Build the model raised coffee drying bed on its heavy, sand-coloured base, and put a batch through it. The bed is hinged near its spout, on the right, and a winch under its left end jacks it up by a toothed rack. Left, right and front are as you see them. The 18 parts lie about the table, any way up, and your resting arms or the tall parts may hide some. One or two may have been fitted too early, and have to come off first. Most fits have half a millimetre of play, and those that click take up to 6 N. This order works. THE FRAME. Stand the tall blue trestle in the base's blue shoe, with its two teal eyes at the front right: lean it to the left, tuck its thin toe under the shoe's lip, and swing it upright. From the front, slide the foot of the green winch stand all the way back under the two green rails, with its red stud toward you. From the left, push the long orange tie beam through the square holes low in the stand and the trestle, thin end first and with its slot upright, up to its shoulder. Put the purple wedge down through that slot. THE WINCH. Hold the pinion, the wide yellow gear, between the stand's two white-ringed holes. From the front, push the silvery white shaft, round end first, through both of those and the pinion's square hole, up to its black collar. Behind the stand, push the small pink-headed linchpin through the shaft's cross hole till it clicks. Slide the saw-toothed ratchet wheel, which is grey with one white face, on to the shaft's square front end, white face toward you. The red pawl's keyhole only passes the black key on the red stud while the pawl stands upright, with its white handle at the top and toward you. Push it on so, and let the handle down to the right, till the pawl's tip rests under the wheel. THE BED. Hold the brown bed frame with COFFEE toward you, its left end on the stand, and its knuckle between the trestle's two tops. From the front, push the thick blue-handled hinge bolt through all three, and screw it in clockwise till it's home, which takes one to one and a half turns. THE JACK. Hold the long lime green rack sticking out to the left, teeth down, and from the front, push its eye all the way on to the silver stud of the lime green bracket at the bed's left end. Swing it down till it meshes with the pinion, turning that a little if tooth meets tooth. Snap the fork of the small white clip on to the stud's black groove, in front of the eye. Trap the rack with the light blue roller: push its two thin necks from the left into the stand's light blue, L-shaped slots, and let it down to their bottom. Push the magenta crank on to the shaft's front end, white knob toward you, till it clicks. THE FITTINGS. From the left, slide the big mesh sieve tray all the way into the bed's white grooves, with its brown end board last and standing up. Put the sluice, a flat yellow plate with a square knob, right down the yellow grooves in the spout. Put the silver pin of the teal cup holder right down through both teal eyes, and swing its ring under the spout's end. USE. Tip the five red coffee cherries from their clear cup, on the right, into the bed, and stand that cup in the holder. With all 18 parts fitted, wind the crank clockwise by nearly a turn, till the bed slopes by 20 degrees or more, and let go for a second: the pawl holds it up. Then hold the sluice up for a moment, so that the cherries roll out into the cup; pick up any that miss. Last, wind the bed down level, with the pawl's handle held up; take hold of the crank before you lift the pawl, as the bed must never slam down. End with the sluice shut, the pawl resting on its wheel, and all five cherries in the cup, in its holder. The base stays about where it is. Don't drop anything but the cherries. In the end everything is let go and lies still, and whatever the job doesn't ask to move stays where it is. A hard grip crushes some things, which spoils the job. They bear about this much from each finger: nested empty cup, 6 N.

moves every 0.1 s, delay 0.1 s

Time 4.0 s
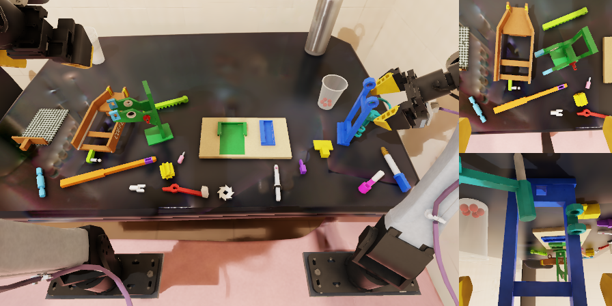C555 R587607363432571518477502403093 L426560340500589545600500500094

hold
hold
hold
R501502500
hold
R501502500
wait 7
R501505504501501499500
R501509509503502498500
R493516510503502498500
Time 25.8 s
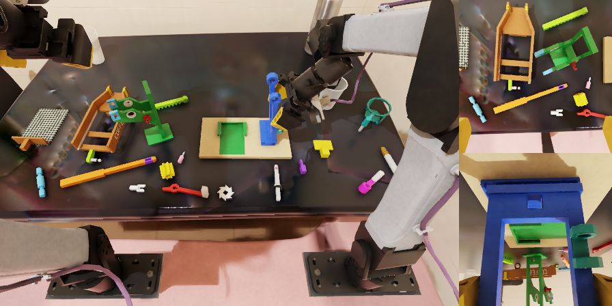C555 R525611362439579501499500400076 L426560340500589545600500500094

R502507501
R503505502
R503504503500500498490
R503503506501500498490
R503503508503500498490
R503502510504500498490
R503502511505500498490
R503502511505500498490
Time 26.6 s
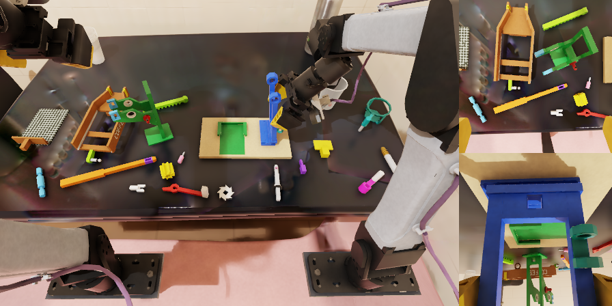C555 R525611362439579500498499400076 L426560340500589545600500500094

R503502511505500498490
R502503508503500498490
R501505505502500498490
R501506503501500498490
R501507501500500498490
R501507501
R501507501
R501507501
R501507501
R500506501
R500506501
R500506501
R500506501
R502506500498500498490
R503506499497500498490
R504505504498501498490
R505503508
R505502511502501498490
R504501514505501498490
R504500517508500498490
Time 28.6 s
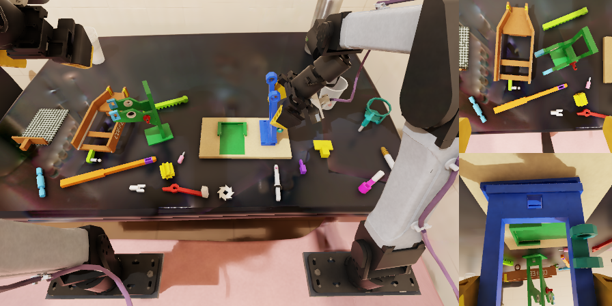C555 R525611363439579498498496400076 L426560340500589545600500500094

R504499521510500498490
R504498525512500498490
R504496526513500499490
R503493527514500499490
R504493528515500499490
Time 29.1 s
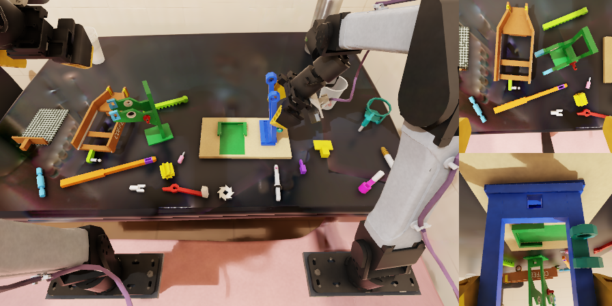C555 R525612363439579498499497400076 L426560340500589545600500500094

R504493528515500499490
R504493528515500499490
R504493528515500499490
R504493528515500499490
R504493528515500499490
R504493528515500499490
R504493528515500499490
R504493528515500499490
R503493525514500499490
R502494523513500499490
R501495520512500499490
R501496517511500499490
R501497514510500499490
R502497514510500499490
R502498512509500499490
R502499509508500499490
R502500506507500499490
R502501505507500499490
R502502503506501499490
R501502500505501499490
R501503499503501499490
R498502500503501500490
R495502500
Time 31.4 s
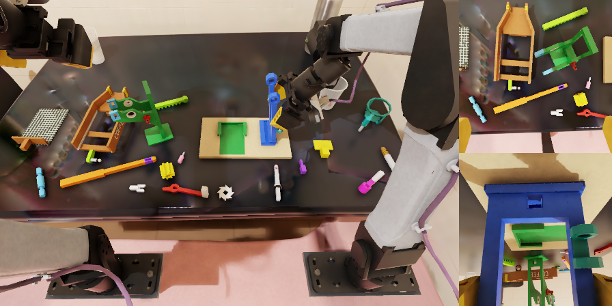C555 R525612363439579500499499400076 L426560340500589545600500500094

R493502500502501501490
R491501500
R490500500502500503490
R489499499502499503490
R487498499502499505490
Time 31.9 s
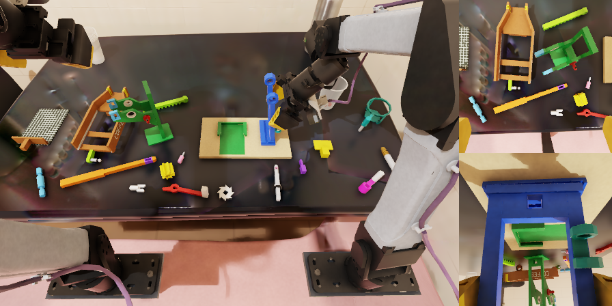C555 R524612363439579500498499400076 L426560340500589545600500500094

R484497499502498506490
R484496499502498507490
R483496498502498507490
R481495497502497507490
R481495498502497507490
R482495498502497507490
R482495498502497507490
R482495498502497507490
R482495498502497507490
R482495498502497507490
R482495498502497507490
R482495498502497507490
R482494498502497509490
R482493498502497511490
R483493497502497513490
R484493497502497515490
R487494497502497516490
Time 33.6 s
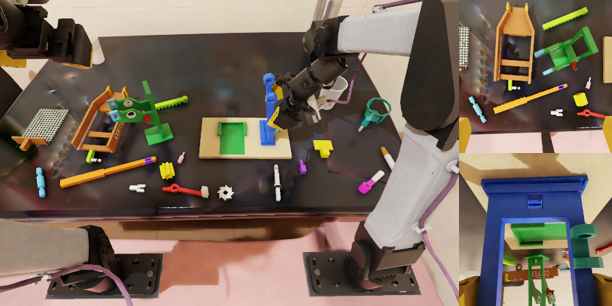C555 R523612363438578500498499400076 L426560340500589545600500500094

R489495497502497517490
R492497497502498515490
R495498498501499514490
R497499498500499512490
R496499498500499510490
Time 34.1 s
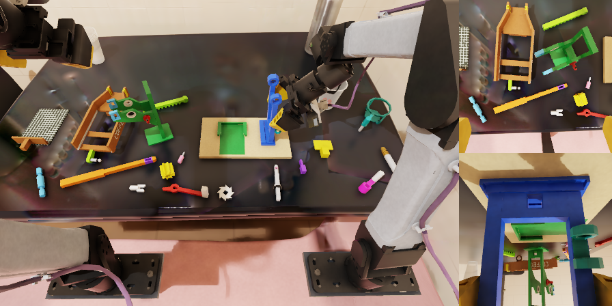C555 R525613363431573501498500400076 L426560340500589545600500500094

R495499498500499508490
R494499498500499507490
R494499498500499507490
R494499498500499507490
R494499498500499507490
R493499498500499506490
R493499498500499506490
R494499498500499506490
R496501497499499504490 L501500495498500499500
R499503496499500501490 L502499489495500499500
R499502498 L504491493497506500500
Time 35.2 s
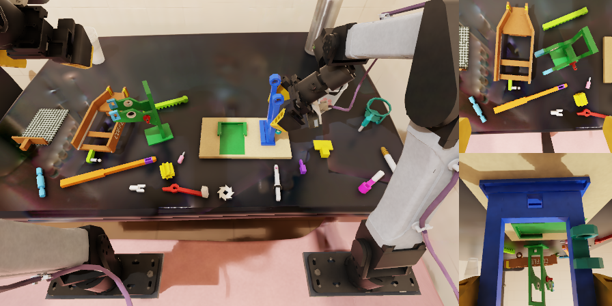C555 R525613363430571501498500400076 L426560339500590544600499500094

R500501499500500500490 L505481499500512501500
R500501499500499500518 L509486510501520502479
R500501499500499500518 L513497516500527501479
R502500496499499500517 L517513521498534501488
R504496491497498500500 L520520526499539501500
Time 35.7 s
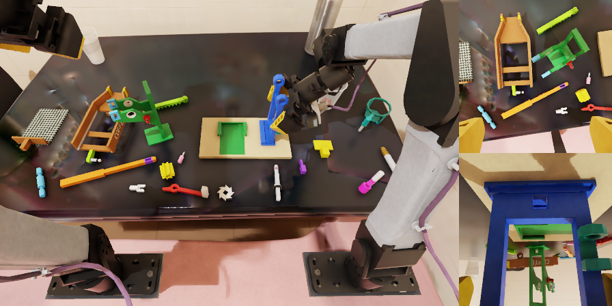C555 R525614364430571502498501400092 L428557343506590543598503479073

R509489488496498500500 L525527532502547500500
R513484485495498500500 L529534538505554499500
R519476485494499500500 L532545539506556497500
R525470486494500500500 L533552539507555496500
R525464489498498501500 L532551533508547494500
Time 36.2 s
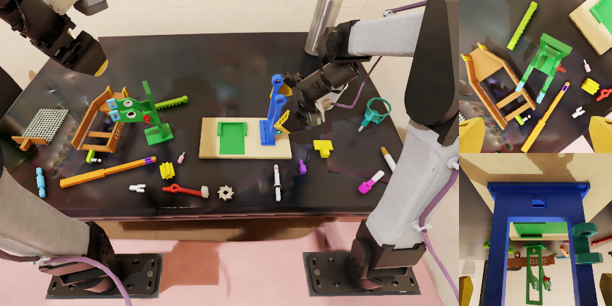C555 R529610364430572501500501400093 L434572355528591531571502429073

R521462489502496502500 L531548529508540493500
R521462483510490505500 L529542522506528493500
R523460477517486507500 L527539517504519493500
R531451470530482509500 L524531507501512494500
R536440466543478510500 L521525501499508494500
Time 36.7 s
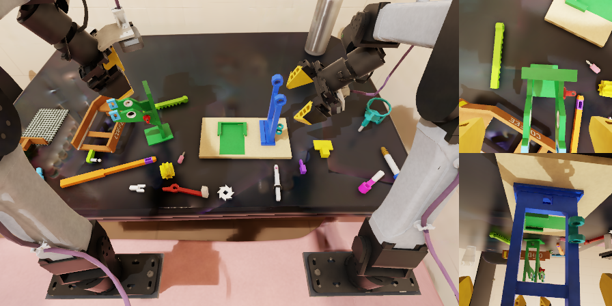C555 R540603365429570506510518402093 L442590363540589522544503410073

R539438456552478508500 L516515499498505495500
R539442450557478505500 L512509499498504495500
R532450446559480500500 L510506499498503495500
R526454448562482496500 L510506498498503495500
R518458449562485490500 L510506498498503495500
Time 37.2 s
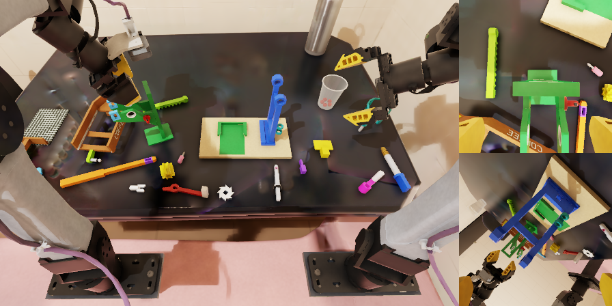C555 R561586352426557535528574439093 L444592363541588522541504409073

R514459452562487486500 L510506497497503495500
R508464456557491483500 L508506497497502496500
R503468461551495482500 L506504497498501497500
R497475467541497484500 L503502497
R495477473533499487500 L501500499
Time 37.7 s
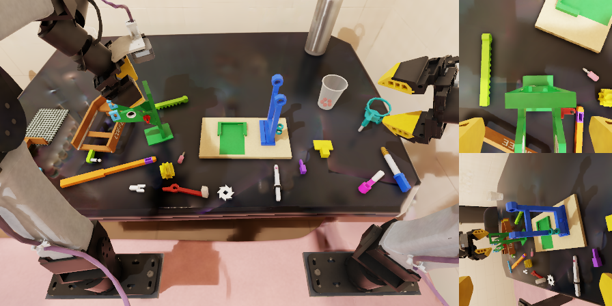C555 R571578337435543563553585496093 L446594362545587519539500408073

R492481480524500492500 L500498500
R491485484516501497500
R488487488511501501500
R488487490507501504500
R487487492505501506500
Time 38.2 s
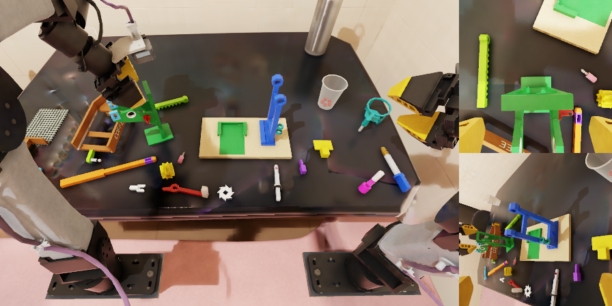C555 R573577333440539570563577511093 L446594362546587519539500408073

R488487493504501506500
R488487493504501507500
R488488493504501507500
R489489493503501506500
R492492495501500505500
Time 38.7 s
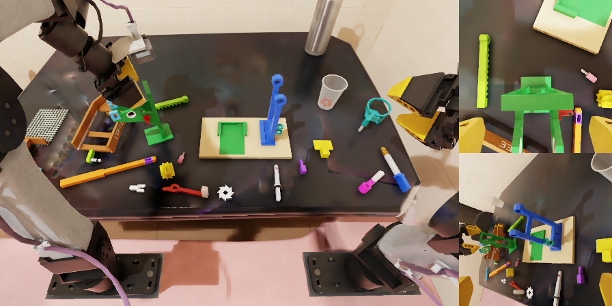C555 R571574332440535572561578513093 L446594362546587519539500408073

R495496497500500504500
R498499499
hold
hold
R501502501
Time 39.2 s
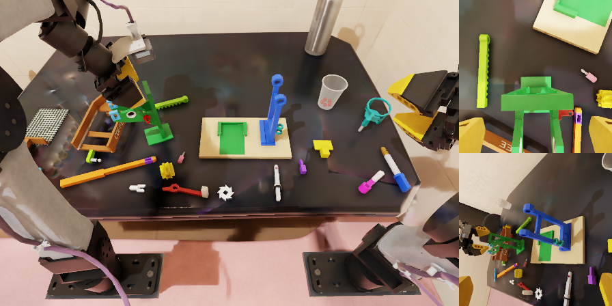C555 R569573331439533572559580514093 L446594362546587519539500408073

R501502501
R501502501
R501502501
R501501501
R501501501
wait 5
R502501500
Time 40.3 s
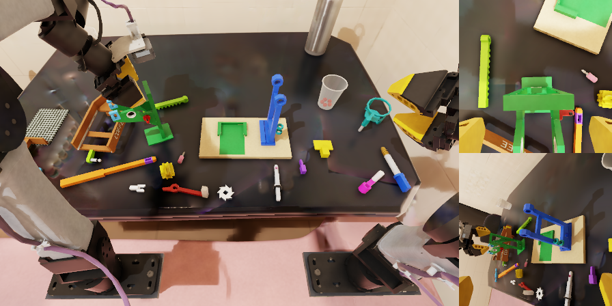C555 R569573331439533572558580513093 L446593363546587520539500408073

hold
hold
hold
hold
L501502505502499500500
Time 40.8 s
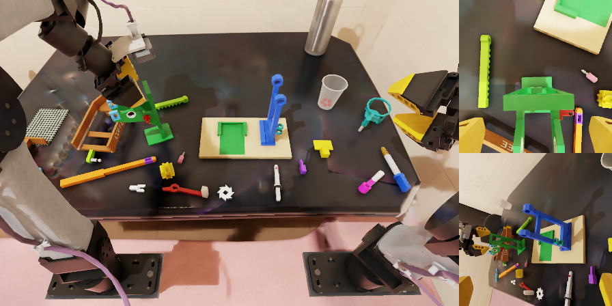C555 R570573332439533572558581513093 L446593363546587520539500408073

L501504511504498500500
L507515510503498500500
L512526507
L514533499496499499500
L512531495494500500500
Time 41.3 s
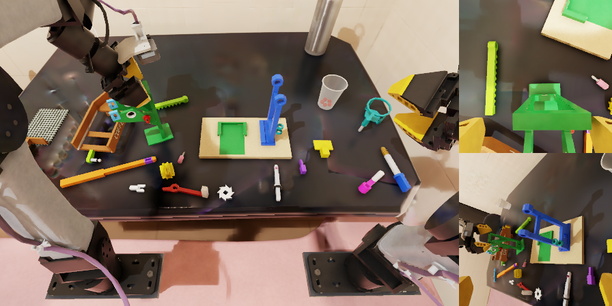C555 R570573332439533572559580514093 L450597365546586522539503408073

L506522496495499500500
L502519496495498500500
L500518496495498500500
L499517495495498500500
L500517495495498500500
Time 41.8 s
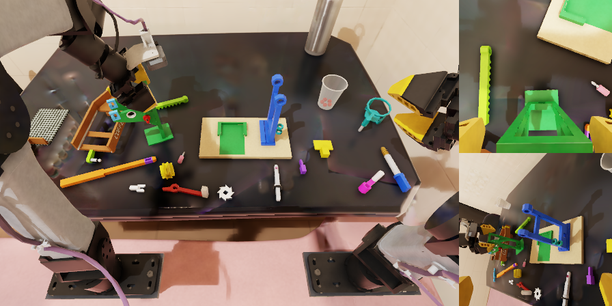C555 R570573332439533572559580514093 L451599366546586523538504408073

L500517494494498500500
L499513495495499500500
L499509498497499500500
L500508499
L500505499
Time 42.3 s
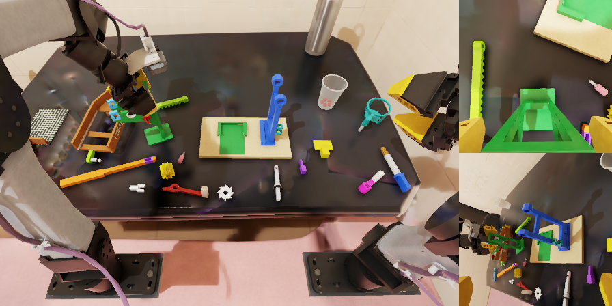C555 R570573331439533572559580513093 L451602364546587520540500408073

L500502500
hold
hold
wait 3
L500500500500500500460
L500500500500500500460
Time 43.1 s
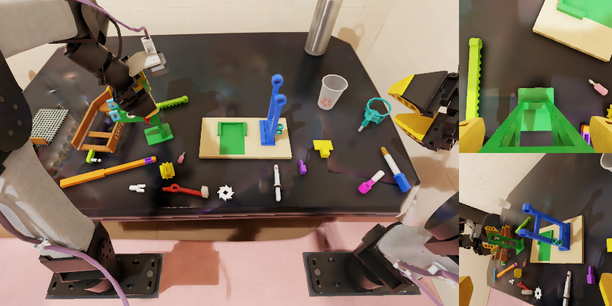C555 R570573331439533572559580513093 L451603364546587520540500408054

L500500500500500500460
L500500500500501500460
L500500500500501500460
L500500500500501500460
L500498496498501500490
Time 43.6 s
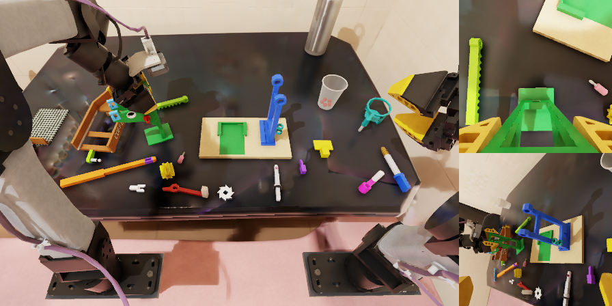C555 R570573331439533572559580513093 L451603364546587520540500408048

L501497491496501500490
L501487493497501500490
L500477494
L500471499500501500490
L500469505503501500490
L501477503
L501484500
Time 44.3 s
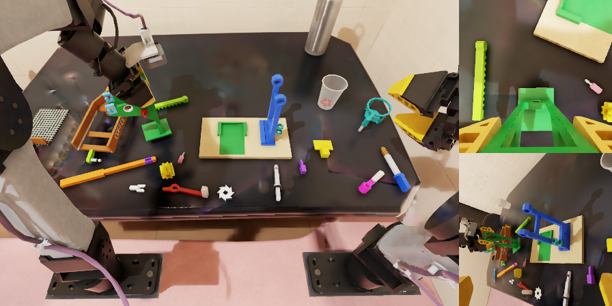C555 R570573331439533572559580513093 L451597365545587520540500408048

L501489498
L501490498
L501490500
L501489500
L501490501
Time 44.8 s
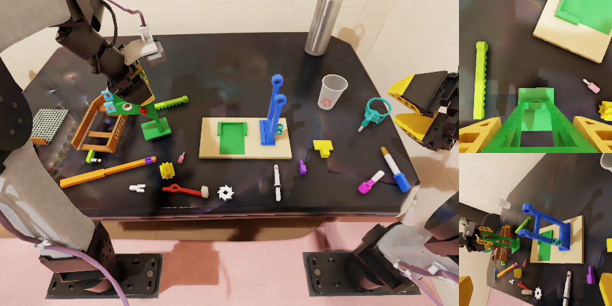C555 R570573331439533572559580513093 L451596365545587519540499408048

L501493500
L501496499
L501498499
L501498500
L501498500
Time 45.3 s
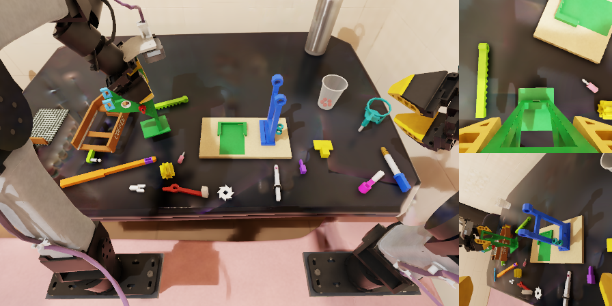C555 R570573331439533572559580513093 L451595364545587519540499408048

L501498500
L501498500
L501498500
L501498500
L501498500
L500498500
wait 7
L501497496499500500490
L501495492496500499490
L505487493497502499490
L509479495498504500490
L526477498499511500490
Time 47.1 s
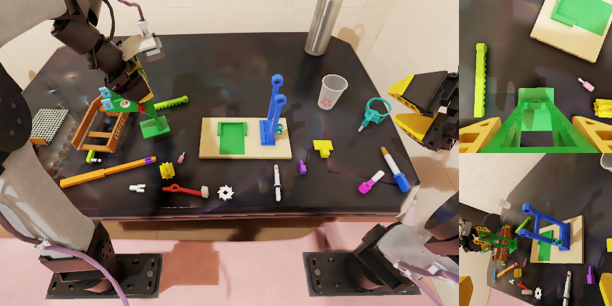C555 R570573331439533572559580513093 L451591364545587518539499408048

L542482497499518500490
L560494491496525500490
L569508487493528500490
L573516482491529501490
L573517479492529501490
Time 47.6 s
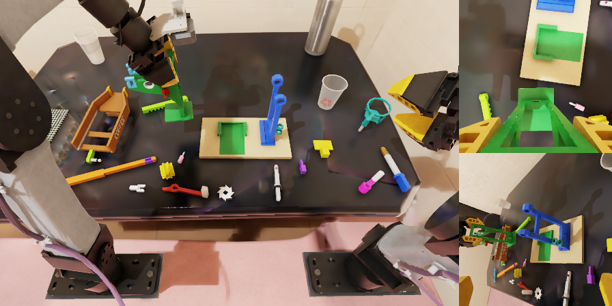C555 R570573331439533572559580513093 L475583362549587508507505400048

L565515478494526501490
L558514480495523501490
L545518483495518501490
L537521487495515501490
L527527492496510501490
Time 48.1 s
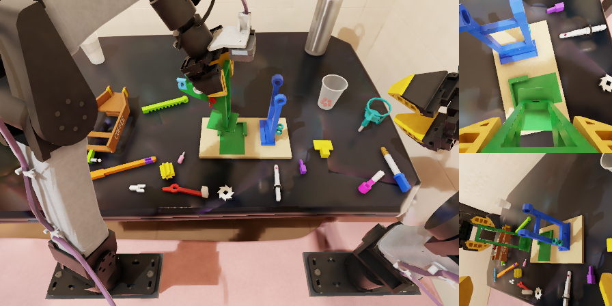C555 R570573331439533572559580513093 L499584354550586492475505403048

L521529497497507501490
L512532497496504502490
L504537496493502503490
L501533497493501503490
L501525499494501503490
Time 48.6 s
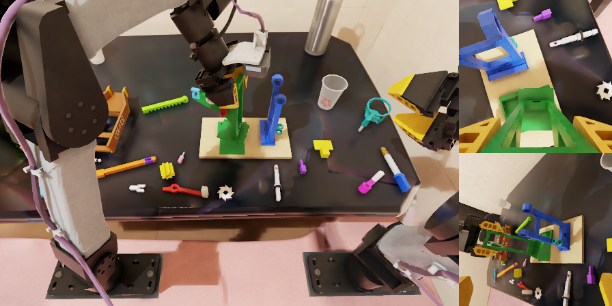C555 R570573331439533572559580513093 L503589351548587487469502405048

L502520502496500502490
L502519502496500502490
L502519501496500502490
L502519501495500502490
L501518500495500502490
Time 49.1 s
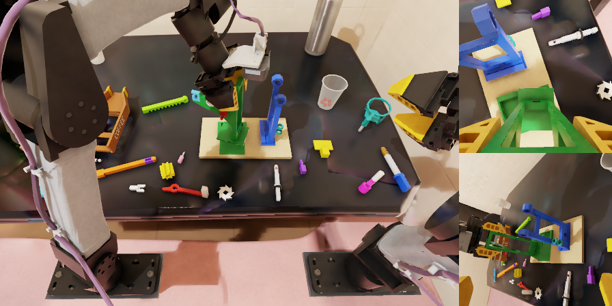C555 R570573331439533572559580513093 L503591351548587487469502405048

L501514500496500502490
L501506499
hold
L500498499
hold
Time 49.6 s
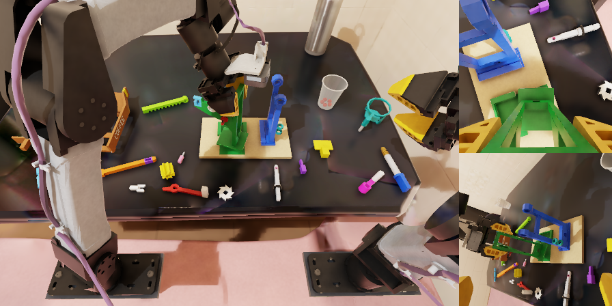C555 R570573331439533572559580513093 L504595352547587484469499405048

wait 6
L501500502501500499490
L502502504502500498490
L501507504502500498490
L499512504
L497514501501499499490
L496513500500499499490
L497506501
L499499503
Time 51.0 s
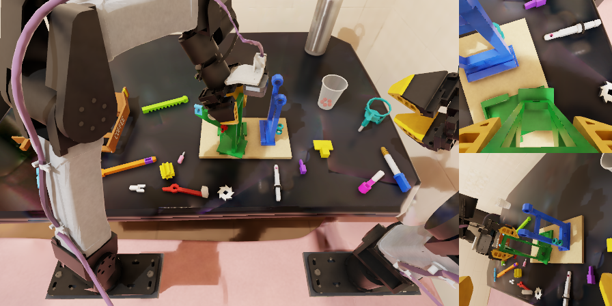C555 R570573331439533572559580513093 L504600351546587482469497405048

L499499502
L499499502
L498499502
L498499502
L499499502
L499499502
hold
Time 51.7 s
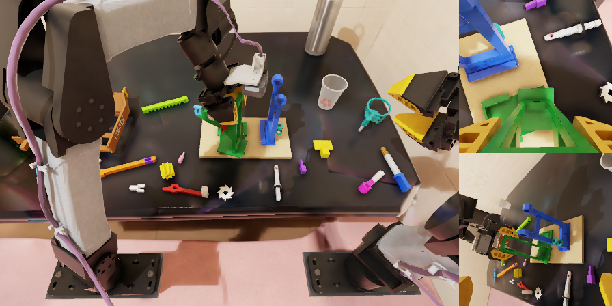C555 R570573331439533572559580513093 L503600350547586482469497405048

hold
hold
hold
hold
hold
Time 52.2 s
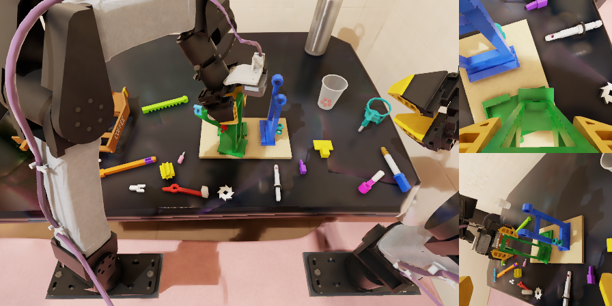C555 R570573331439533572559580513093 L503600351548586483469498405048

hold
hold
hold
hold
hold
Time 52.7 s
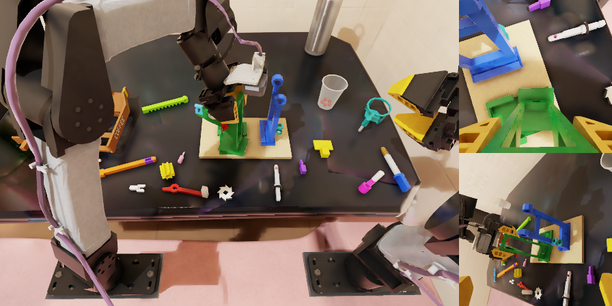C555 R570573331439533572559580513093 L504600351548586484469499405048

hold
L496500499500499502490
L494501499500498503490
L492502500499498504490
L489503500499497504490
L488503500499496505490
L486504500499496506490
L485505499499496506490
L485505499499496506490
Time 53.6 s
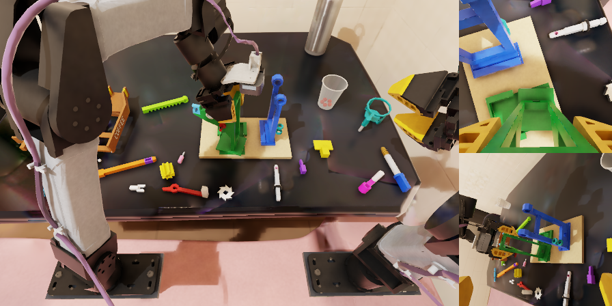C555 R570573331439533572559580513093 L502600352548586485471499404048

L486506502499493507490
L487506505499491507490
L487506506499490507490
L488506507500488507490
L490507509500486507490
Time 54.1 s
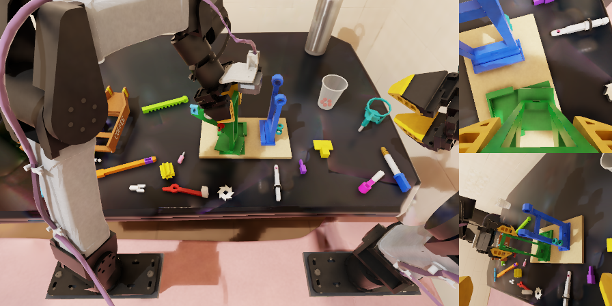C555 R570573331439533572559580513093 L501600352549586486475499403048

L490507510501484507490
L491507512501483508490
L492506513502483507490
L493506514502483507490
L492506512502486507490
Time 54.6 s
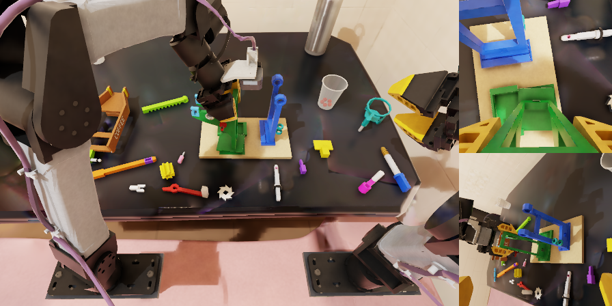C555 R570573331439533572559580513093 L502600354551585492488497401048

L493506514503486507490
L494505515504486507490
L496505515505489506490
L497504516506492505490
L497503518507495504490
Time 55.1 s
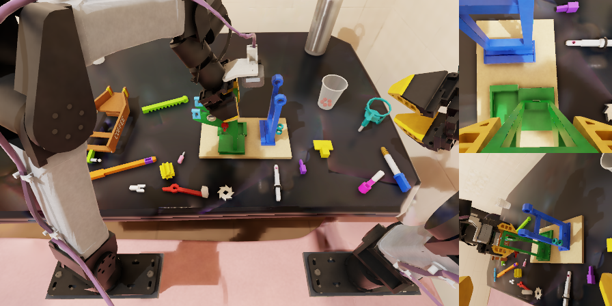C555 R570573331439533572559580513093 L502600354552585494497495400048

L498502521508496504490
L499501522508497503490
L500500525509497503490
L501499527509497503490
L501499528509497503490
L501499528509497503490
L501499527510497503490
L501500527510497503490
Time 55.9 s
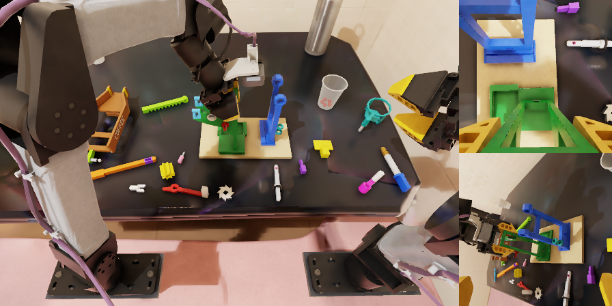C555 R570573331439533572559580513093 L502600354551586494497494400048

L500499527510497502490
L500499527510497502490
L501499526510497502490
L501499525510497502490
L500499524511498501490
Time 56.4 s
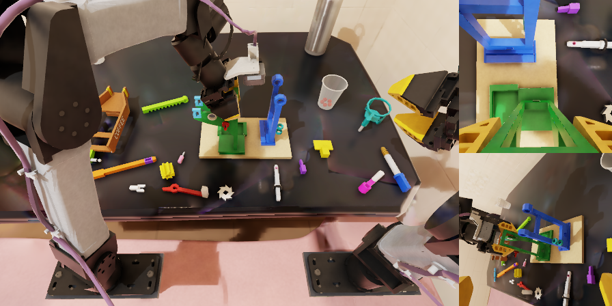C555 R570573331439533572559580513093 L503600355551586493499493400048

L500499524511498501490
L500499523511498501490
L500499523511499501490
L499499520511501501490
L498500518510503502490
L496500515510505502490
L496501515510505502490
L495501512510507502490
L493502510509508503490
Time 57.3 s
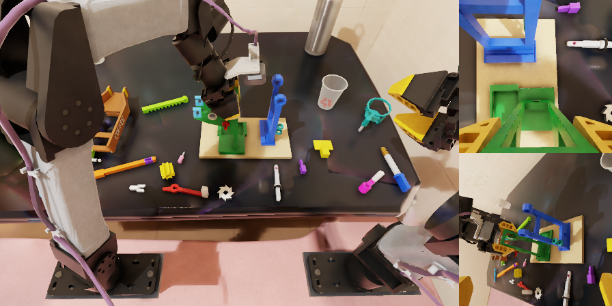C555 R570573331439533572559580513093 L503600355551586492497493400048

L492502508508509503490
L490502506507509504490
L489503504506509504490
L488503503505509504490
L487503501504509504490
